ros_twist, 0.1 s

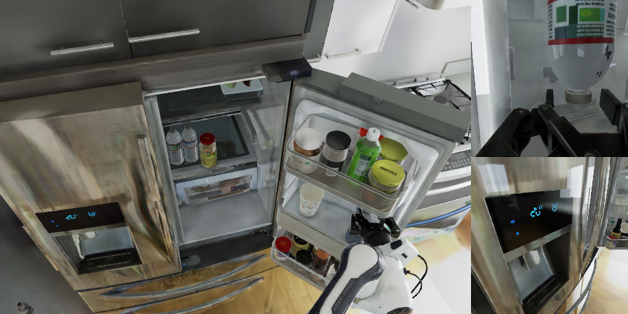R 300 -478 306, 95 -28 -15, 28 96 1, 56. Camera -257 52 1235, 67 -13 -73, -20 -98 0

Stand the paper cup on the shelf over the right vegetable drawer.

twist: {linear: {x: -0.099, y: 0.059, z: 0.017}, angular: {x: 0.02, y: 0.16, z: 0.00}}
gripper: {position: 0.056}
